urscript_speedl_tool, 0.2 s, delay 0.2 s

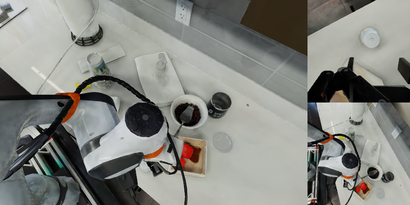R -16 673 129, 0 100 -1, -43 1 90, 68. Camera 820, 0 90 44, 100 0 0

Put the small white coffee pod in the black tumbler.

speedl(in_tool([0.012, -0.003, 0.051, 0.00, 0.00, 0.00]), a=5)
rq_move(49)
